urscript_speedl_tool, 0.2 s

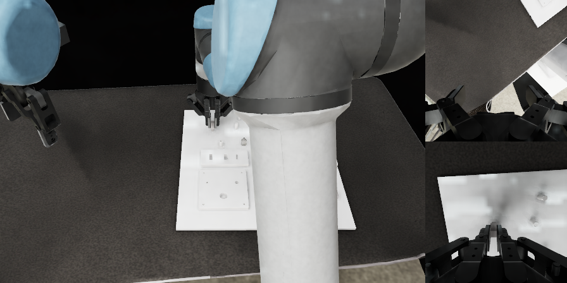R -1 674 730, 0 100 -1, 100 0 -6, 9. L -279 406 424, -2 100 1, 80 2 -60, 85. Camera 717, 0 72 70, 100 0 0

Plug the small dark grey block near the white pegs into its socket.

speedl(in_tool([0.001, 0.000, -0.001, 0.00, 0.00, 0.00]), a=5) # right
rq_move(254) # right
speedl(in_tool([0.000, 0.000, 0.000, 0.00, 0.00, 0.00]), a=5) # left
rq_move(0) # left
